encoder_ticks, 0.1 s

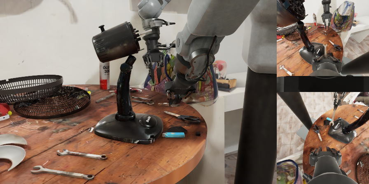R joints 56 56 -124 100 41 7 -44, 388 -149 129, -17 24 -96, 80 60 0, 25. L joints 138 18 -59 -127 -55 10 -1, 291 121 120, 28 -61 -74, -91 -41 0, 14. Camera 205 997 411, 21 -94 -28, -97 -22 1
2690,2689,641,3189,2510,2125,1553,25,3617,2257,1381,601,1422,2161,2040,14

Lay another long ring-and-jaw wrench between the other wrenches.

2632,2745,637,3053,2374,2280,1535,26,3583,2081,1407,604,1453,2163,2061,0
